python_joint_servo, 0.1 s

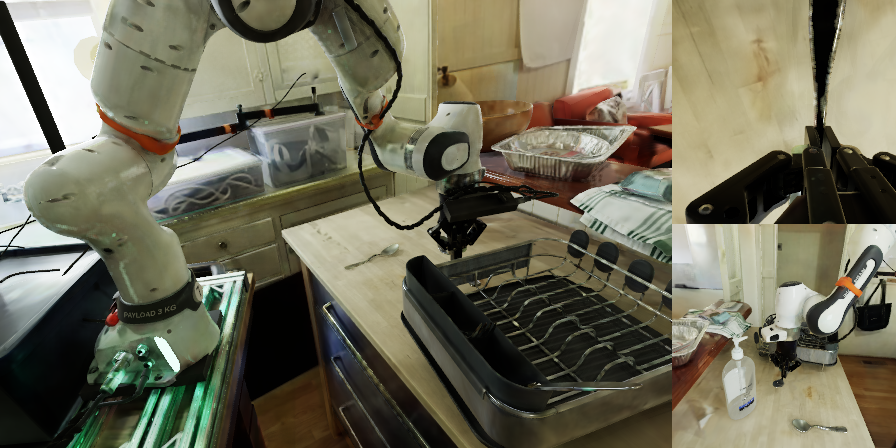R joints -9 35 22 -114 -24 147 -62, 590 145 48, 2 0 -100, -100 -2 -2, 8. Camera 284 -546 509, 5 90 -43, 99 -11 -11
arm.servo_j([-0.150, 0.615, 0.382, -1.992, -0.410, 2.564, -1.084])
arm.gripper.move(0.008)

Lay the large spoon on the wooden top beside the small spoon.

arm.servo_j([-0.161, 0.599, 0.398, -1.994, -0.386, 2.523, -1.093])
arm.gripper.move(0.000)
